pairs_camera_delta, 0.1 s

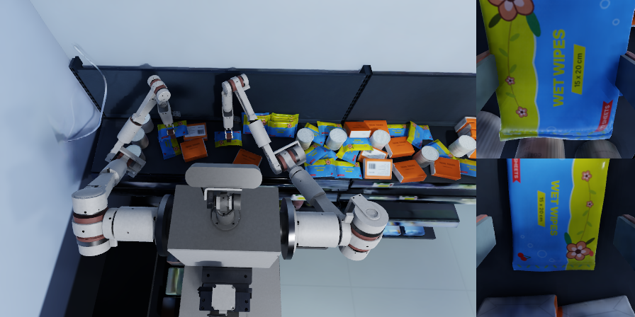R -46 -117 1333, -1 47 88, 9 88 -46, 78. L -299 -127 1291, 0 47 89, 23 86 -45, 72. Camera 1171, 0 -47 -88

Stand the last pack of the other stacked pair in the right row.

R: position x=+0 y=+9 z=+16 rotation rx=-0.4 ry=+0.7 rz=+1.3 grip=-1 | L: position x=+0 y=+0 z=+0 grip=-10
